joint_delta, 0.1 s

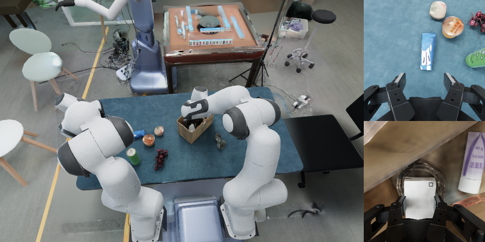R joints 1 26 19 -122 5 140 -43, 504 -32 59, -17 16 -97, 20 -96 -19, 42. L joints -14 5 49 -128 -31 122 76, 462 471 207, 14 -35 -92, -93 -38 0, 65. Camera -181 38 1169, 56 -1 -83, -5 -100 -2

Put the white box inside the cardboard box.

R509498493494489515514466 L500500500500500500500501
